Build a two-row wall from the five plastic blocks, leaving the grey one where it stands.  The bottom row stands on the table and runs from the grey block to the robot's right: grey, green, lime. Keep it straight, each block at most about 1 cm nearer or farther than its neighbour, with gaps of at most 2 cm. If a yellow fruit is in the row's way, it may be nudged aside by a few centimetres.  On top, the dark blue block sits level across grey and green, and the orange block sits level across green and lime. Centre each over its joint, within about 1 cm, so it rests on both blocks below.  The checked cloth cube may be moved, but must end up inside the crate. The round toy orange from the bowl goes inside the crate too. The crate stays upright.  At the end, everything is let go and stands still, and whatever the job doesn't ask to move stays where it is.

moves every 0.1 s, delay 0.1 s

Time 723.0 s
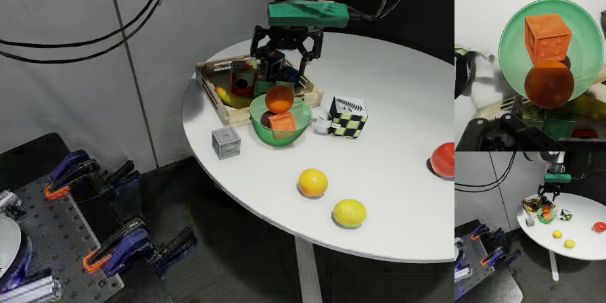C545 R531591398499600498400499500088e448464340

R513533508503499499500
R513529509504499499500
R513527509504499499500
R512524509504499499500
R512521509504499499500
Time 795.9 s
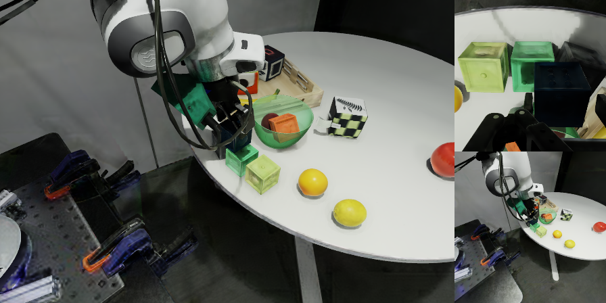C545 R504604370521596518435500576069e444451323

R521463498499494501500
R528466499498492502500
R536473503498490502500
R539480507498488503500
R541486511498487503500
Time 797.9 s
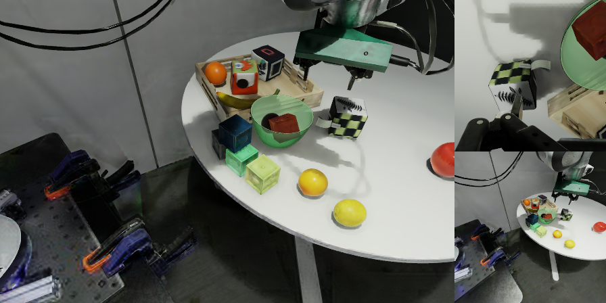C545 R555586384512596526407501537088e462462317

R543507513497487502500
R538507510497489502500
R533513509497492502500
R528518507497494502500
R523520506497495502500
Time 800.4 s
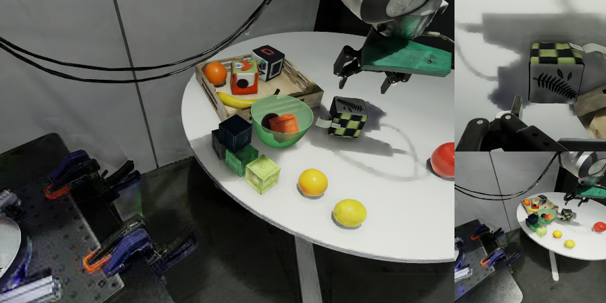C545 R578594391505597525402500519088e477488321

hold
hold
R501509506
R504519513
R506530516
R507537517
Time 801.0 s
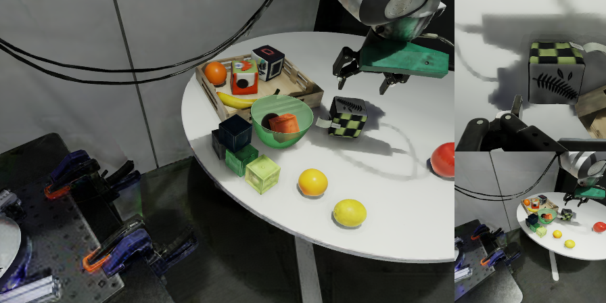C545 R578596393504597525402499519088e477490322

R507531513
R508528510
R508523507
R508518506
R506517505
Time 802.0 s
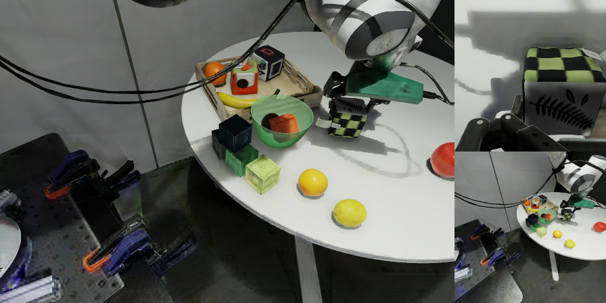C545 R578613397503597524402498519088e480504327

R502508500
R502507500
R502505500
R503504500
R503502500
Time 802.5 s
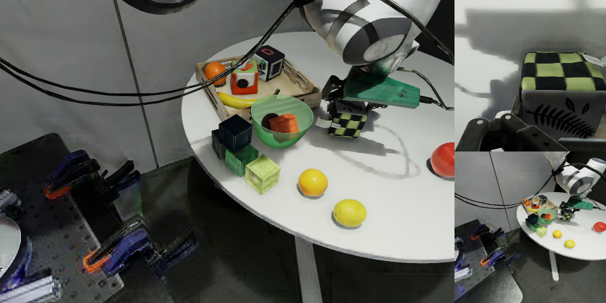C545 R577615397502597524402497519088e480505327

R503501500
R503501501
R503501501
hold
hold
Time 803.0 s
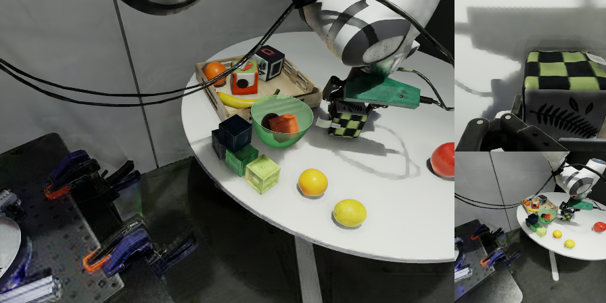C545 R578615397504597525402499520088e480505327

hold
hold
R499498499
R499498499
R499498499
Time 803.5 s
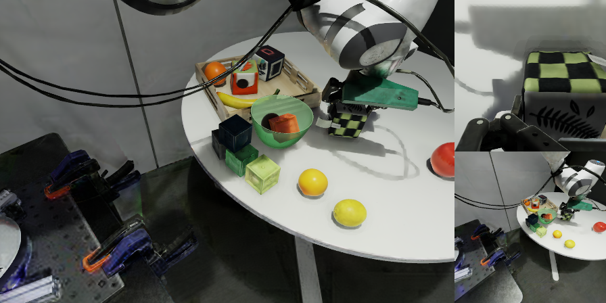C545 R578616397505597525402500520088e480505327

R499498499
R499498499
R499498499
R499498499
R499498499
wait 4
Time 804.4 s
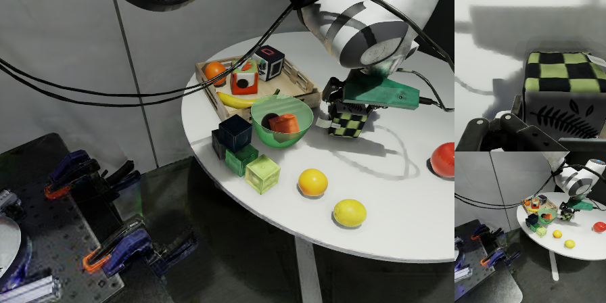C545 R578616397505597525402500520088e480505326

hold
hold
R499500501500500501460
R499500501500500501460
R499499501500500501460
R499500501500500501460
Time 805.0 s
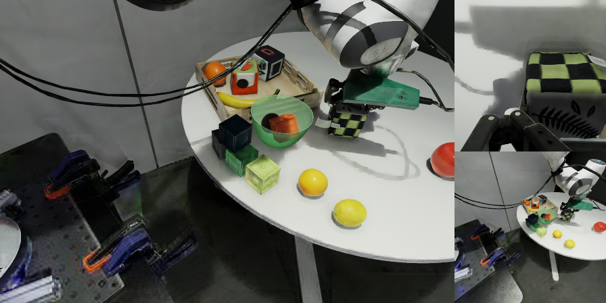C545 R578615397505597525402500519073e480504326

R499501501500500501460
R499501501500500501460
R495486499500500501460
R491472497500500501460
R490449498
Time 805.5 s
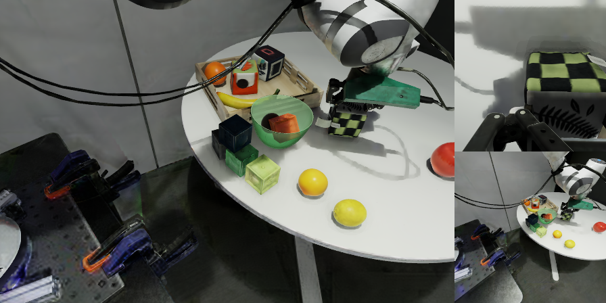C545 R578615397505597525402500519068e480504326

R490430498
R484421505
R478420512
R470441521500501502490
R465463528
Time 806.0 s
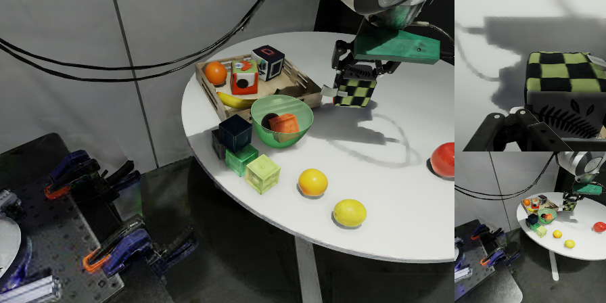C545 R576590401505597526401501516068e476489325

R467483527
R467495529499503501490
R469499530500503501490
R470498532500504500490
R480496525500504499490
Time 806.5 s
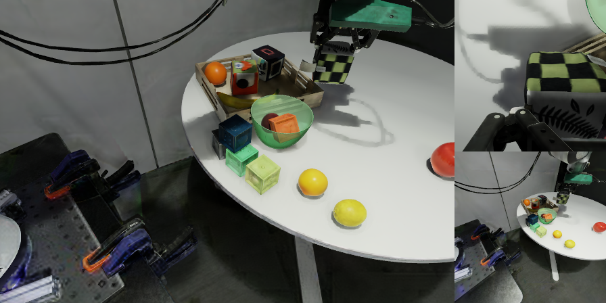C545 R563584413501597525401498514068e471481329

R480495527501504498490
R480495528501504497490
R477495531501504497490
R481495526500504498490
R480494527500504497490
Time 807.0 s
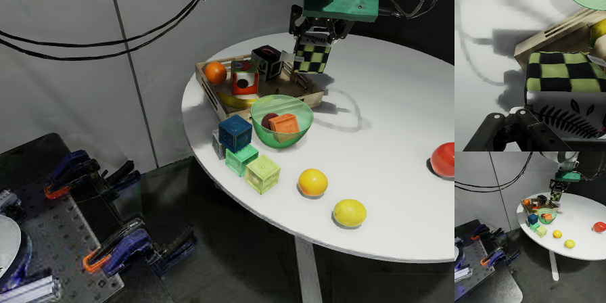C545 R553584423501597526401497514068e468480333

R480493529500504497490
R478492531500503497490
R483493526500503497490
R486503526499503496490
R489513526499504496490
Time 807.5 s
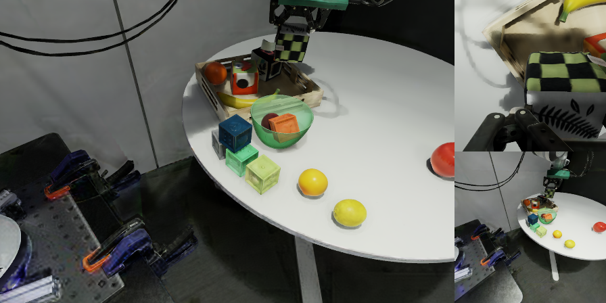C545 R543583435500597526401496513068e464479337

R495514520500504496490
R506527510500504496490
R517537500500504496490
R521532497500504496490
R521536498501503496490
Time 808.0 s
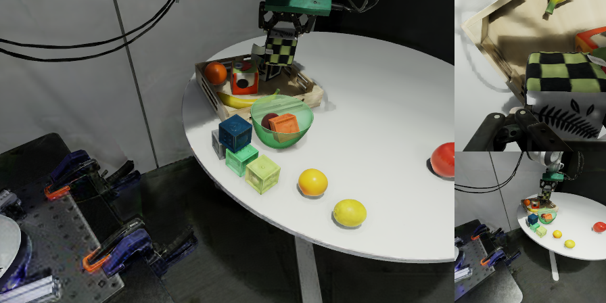C545 R537589440500597525401496513068e463482341

R520536501501502496490
R518527503502502496490
R518527504502501496490
R518526504502501496490
R518525504501500496490
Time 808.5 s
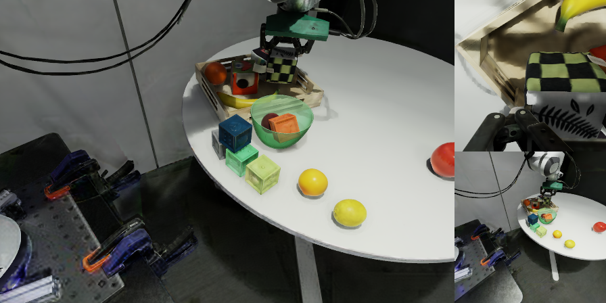C545 R539601437500597524401496515068e466488342

R517524504501500496490
R516521505502500496490
R515517506502500496490
R514515506502500496490
R514510506501501496490
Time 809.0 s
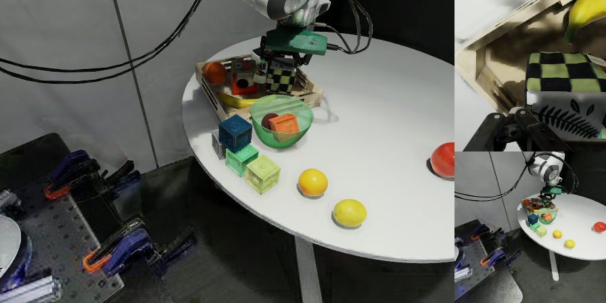C545 R540609437500597524401496515068e467492343

R513509505501501496490
R512509504501501496490
R510510504501500496490
R510510504501500496490
R510508504501500496490
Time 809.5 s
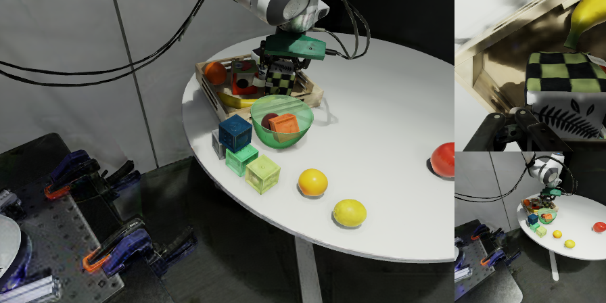C545 R539611436500597524401496515068e467494343

R511506504502500496490
R511504505502500495490
R511503505501501496490
R510503504501501496490
R510503504501501496490
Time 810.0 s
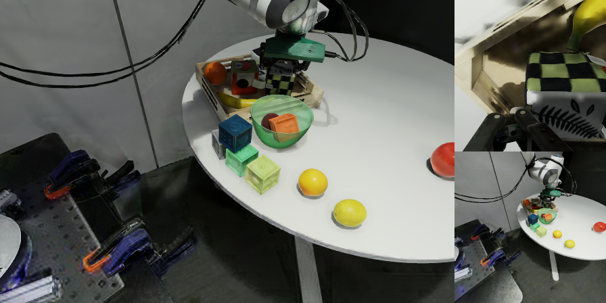C545 R540612437500597525401496515068e468495343

R509503503501500497490
R507503502
R505501502
R503500502
R501499502
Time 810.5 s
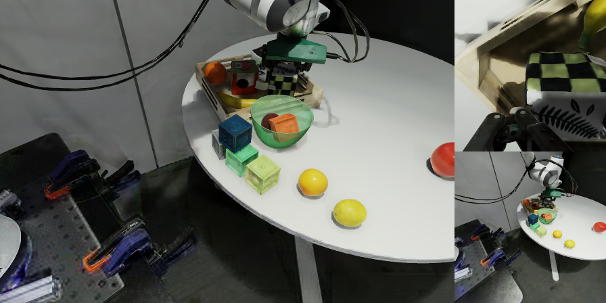C545 R542613437503597526401499515068e468496343

hold
hold
hold
hold
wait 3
R499500499500501500520
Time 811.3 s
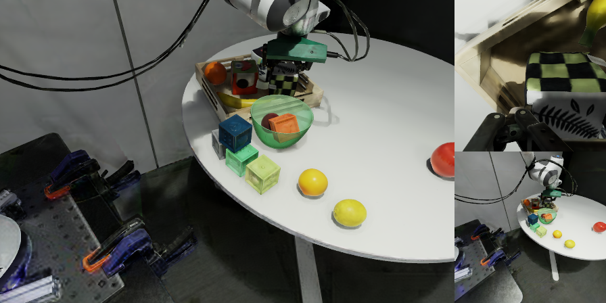C545 R542613438503597526401499515068e468496344

R499501499500501500520
R499501499500501500520
R499501500500501500513
R492487490
R485474481
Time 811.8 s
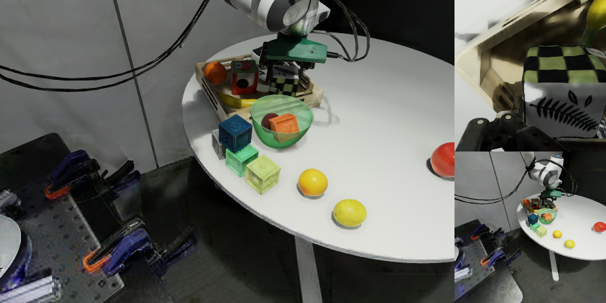C545 R542613437504596526401500515088e467495343

R476463466495497498500
R468455452489494496500
R468459443485492493481
R468467438483491492481
R471478444484493493484
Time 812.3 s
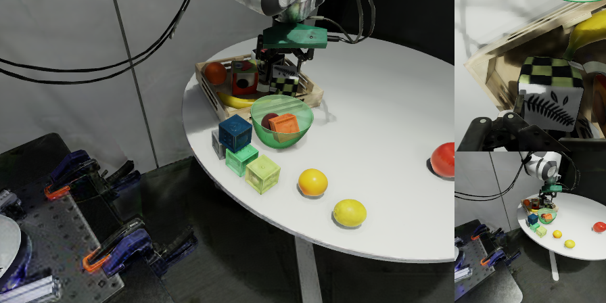C545 R539605430507598521401505510085e464484341

R474483444485493494495
R477486443485493494500
R479486443486493493500
R480484442486493493500
R481483444486493493500
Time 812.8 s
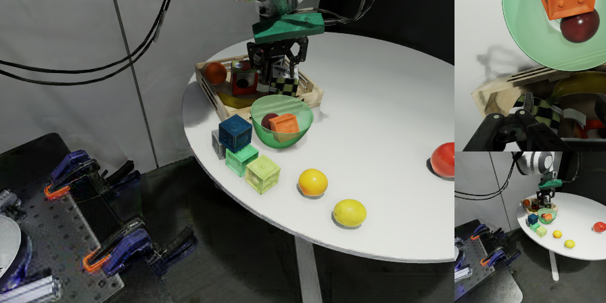C545 R533599411516599501401516495068e455470339

R482483449488493493500
R484486459491495495500
R486487465493496496500
R490488470495497497500
R492489474496498498500
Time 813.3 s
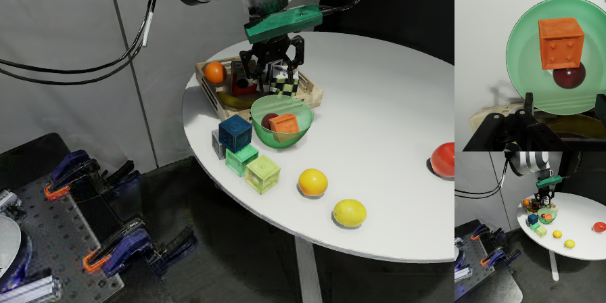C545 R530596396524596489404522484068e449462337

R493490477497499498500
R493491481498499498500
R492492483498499499500
R492492485498499499500
R492492485
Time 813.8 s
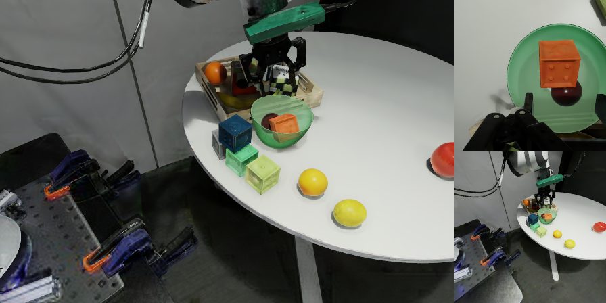C545 R530594390526595485405523481068e447460335

R493492485498499499500
R493492487
R493493490
R492494493
R492495494
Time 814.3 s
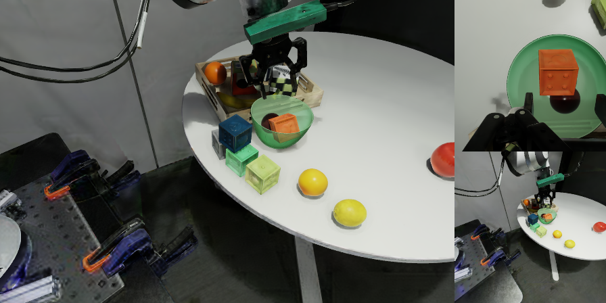C545 R530594387527595484405524479068e446458334

R492495495
R494495495
R496496497
R498498498
hold
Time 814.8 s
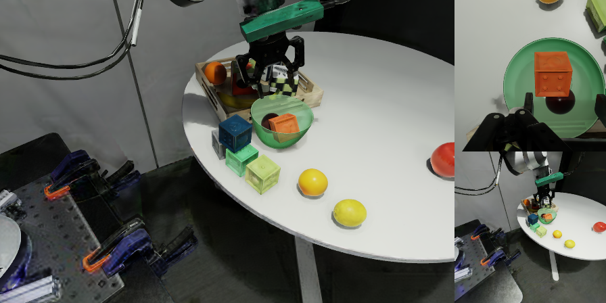C545 R529592386527595484405524479068e445457333

hold
R501502501
R501501502
R501501502
R501501502
R501501501
R502501501
R501501501
R501501501
R501501501
R501501501
R501501501
R501501501
R501501501
R501501501
R501501501
R501501501
R511505502499498501500
R520508503498495502500
R521521502498495503500
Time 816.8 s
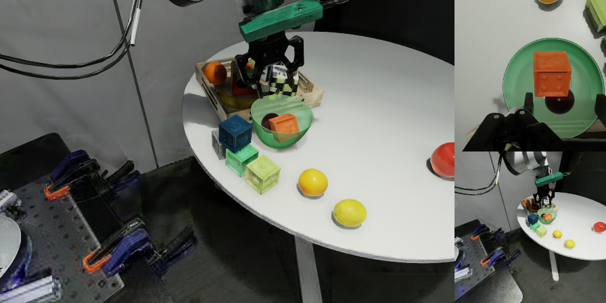C545 R529592386528595484405524479068e445457333

R519533499498496503500
R512530499499497503500
R509530499500497502500
R509526499500497502500
R509522498
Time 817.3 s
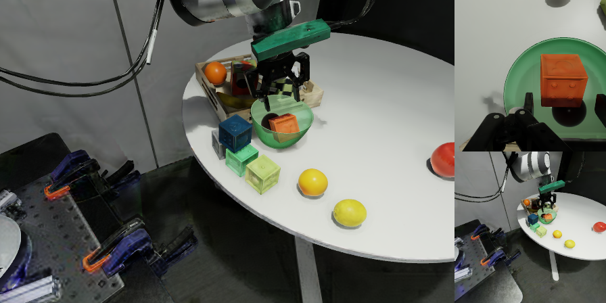C545 R533601386527595483405522477068e450463337

R509519497
R508516496
R507513496
R506511496
R505509496
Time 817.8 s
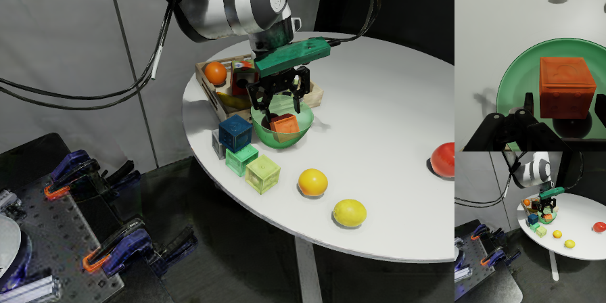C545 R535609385526595483405522477068e453468339

R503508496
R502508495
R501507495
R501504496
R501502497
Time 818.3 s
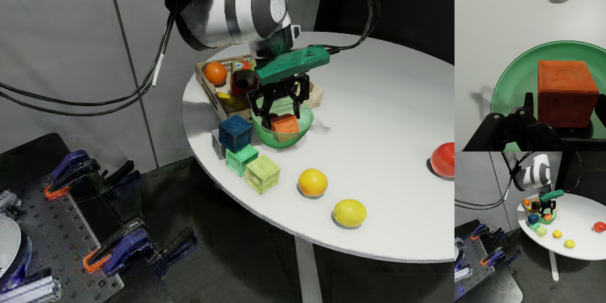C545 R535612384526595483405522476068e454470340

R501500498
R501499498
R501499498
R501499498
R501499498
R501499498
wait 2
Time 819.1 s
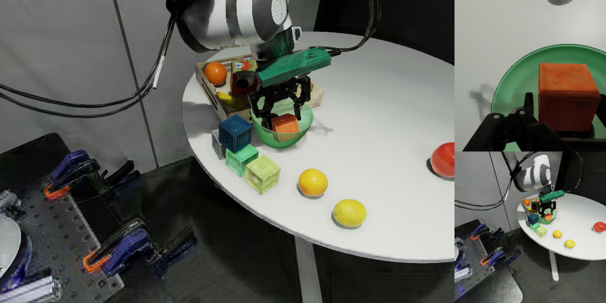C545 R536613383526595483406522475068e455470340

R498499501
R497500501
R498500501
hold
hold
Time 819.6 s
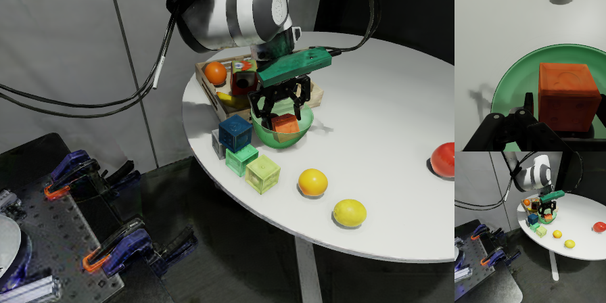C545 R536613383526595483406521474068e455470339

hold
hold
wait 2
R499499500500500500460
R499499500500501500460
R499498500500501500460
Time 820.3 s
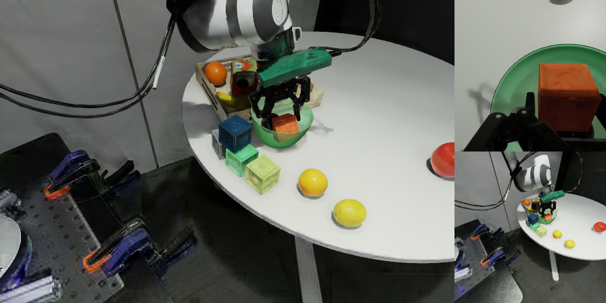C545 R536613383526595483406521474060e455470339

R499498500500501500460
R499498500500501500460
R499498500500501500460
R495485498500501500460
R492472496
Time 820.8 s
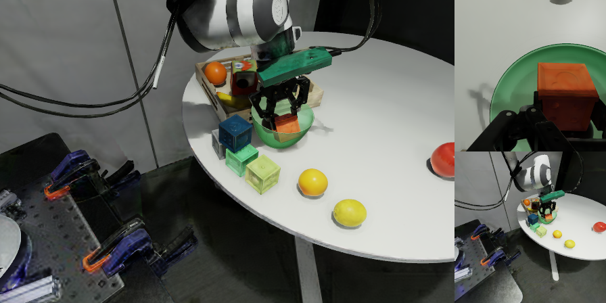C545 R536613383526595484406521474051e455469338

R490453491502498503490
R488439485504495506490
R484431476507490511490
R481428469510487514490
R474440461511485515490
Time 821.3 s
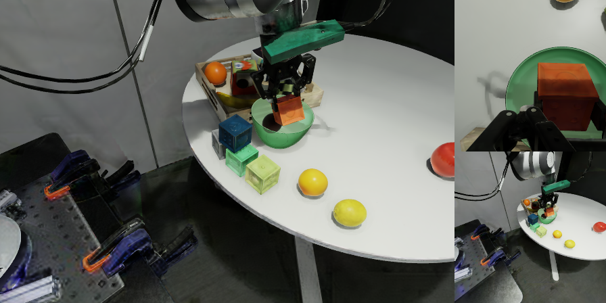C545 R535599383523597490406520472051e452461331

R469453456512484515490
R463468455511484514490
R461478457510485514490
R466484465508487511490
R468490466509488511490
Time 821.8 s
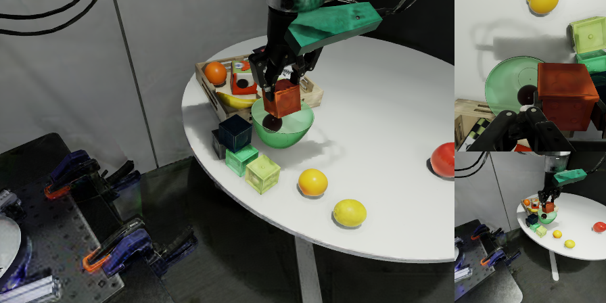C545 R526581367504599510411508456051e443447312

R469495465510488511490
R474497470508489510490
R487512480508490509490
R497525492509490510490
R502530501508491509490
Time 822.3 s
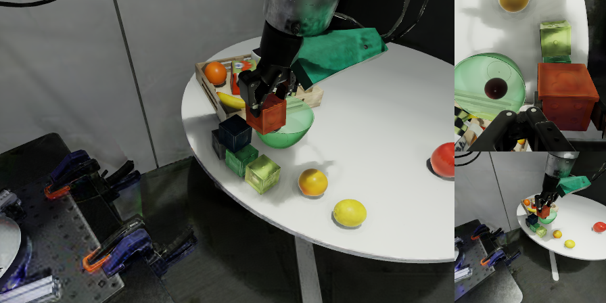C545 R518580355492598518416503445051e438443306

R505539506509491510490
R506543509509492510490
R507534510508494509490
R505532510507496507490
R504527511505497505490
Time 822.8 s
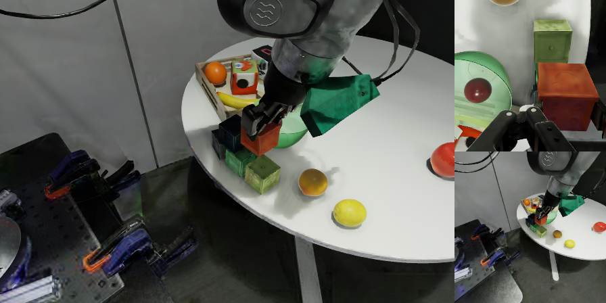C545 R517593353480595524423500437051e450449305

R502524511504498504490
R501521510504499502490
R502519510503500501490
R504517509
R504515508
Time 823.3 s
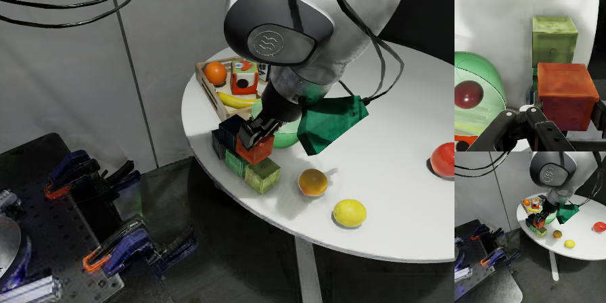C545 R515601355476593526424499435051e456454305

R505512507
R504512507
R503512506
R502513506
R502511506
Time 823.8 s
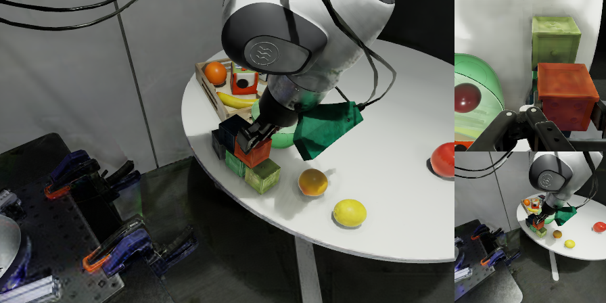C545 R514603356476593526424499435051e458455305

R502509505
R503507505
R503506504
R503506504
R503506504
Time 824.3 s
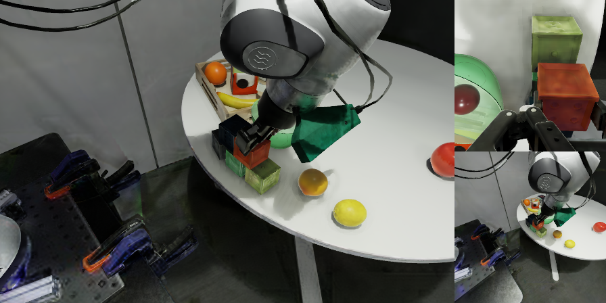C545 R514605356475593526424499435051e458456306

R503505503
R503504503
R503502503
R503500502
R502500502
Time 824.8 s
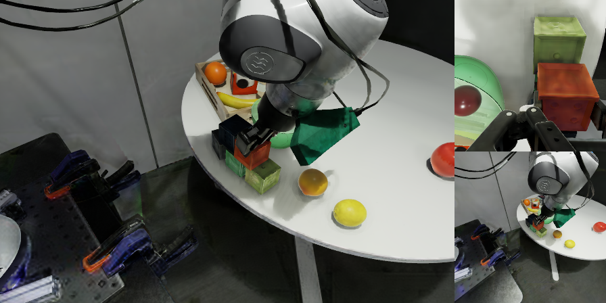C545 R514606356476593528424500435051e459457306

R502500502
hold
hold
hold
hold
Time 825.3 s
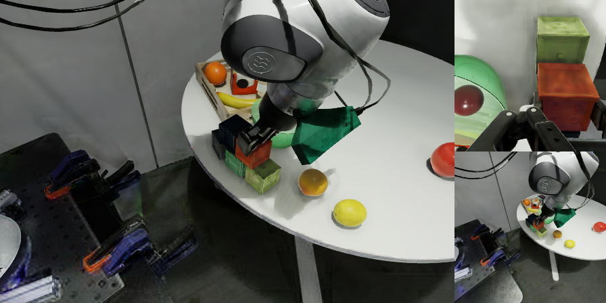C545 R515606357476593528424500435051e460457306

hold
R499501499500500501521
R499501499500500501521
R499501499500500500521
R499501499500500500514
R500488494
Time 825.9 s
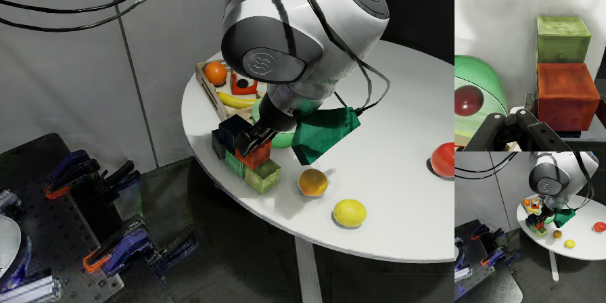C545 R515606357476593528424500435070e460457306

R501476489
R506456483
R508439478
R512431477
R513431478
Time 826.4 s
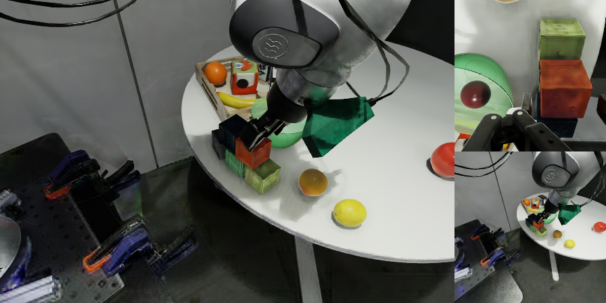C545 R518597355477593529424501435072e456454305

R506451483
R499472487
R494489490
R492497491498499502500
R493499491
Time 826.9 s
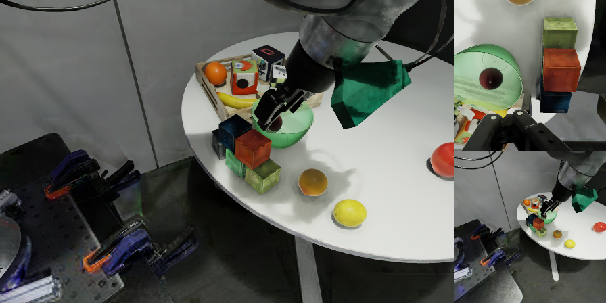C545 R522583352478593530424502435072e448448303

R495499492
R497498495
R497497498
R498497500
R499498501
